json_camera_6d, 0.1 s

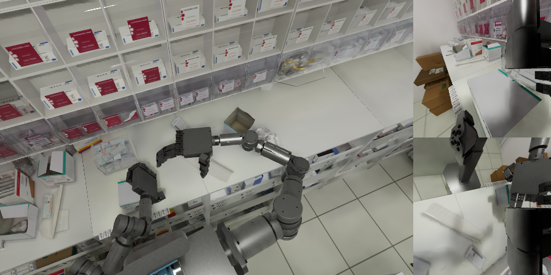R -72 123 1123, -2 64 77, 76 51 -41, 162, tips -101 2 163, -212 -170 119, -192 -197 120, -51 -80 42, -35 -101 40. L -346 268 1200, -76 54 36, -50 -84 21, 162, tips -105 8 160, -200 183 117, -177 207 118, -47 84 41, -29 104 40. Camera 1305, 0 -53 -85
{"right": {"position": [-0.072, 0.123, 1.123], "rotation": [0.655, -0.569, 0.497, 0.755, 0.512, -0.410], "gripper": 0.162, "thumb": [-0.101, 0.002, 0.163], "index": [-0.212, -0.170, 0.119], "middle": [-0.192, -0.197, 0.120], "ring": [-0.051, -0.080, 0.042], "little": [-0.035, -0.101, 0.040]}, "left": {"position": [-0.346, 0.268, 1.200], "rotation": [-0.418, 0.019, -0.908, -0.499, -0.840, 0.212], "gripper": 0.162, "thumb": [-0.105, 0.008, 0.160], "index": [-0.200, 0.183, 0.117], "middle": [-0.177, 0.207, 0.118], "ring": [-0.047, 0.084, 0.041], "little": [-0.029, 0.104, 0.040]}}

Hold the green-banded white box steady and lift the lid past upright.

{"right": {"position": [-0.072, 0.123, 1.120], "rotation": [0.654, -0.570, 0.498, 0.757, 0.508, -0.412], "gripper": 0.162, "thumb": [-0.101, 0.002, 0.163], "index": [-0.212, -0.170, 0.119], "middle": [-0.192, -0.197, 0.120], "ring": [-0.051, -0.080, 0.042], "little": [-0.035, -0.101, 0.040]}, "left": {"position": [-0.346, 0.252, 1.175], "rotation": [-0.453, 0.006, -0.892, -0.441, -0.871, 0.218], "gripper": 0.162, "thumb": [-0.105, 0.009, 0.160], "index": [-0.200, 0.183, 0.117], "middle": [-0.177, 0.206, 0.118], "ring": [-0.047, 0.084, 0.041], "little": [-0.029, 0.104, 0.040]}}
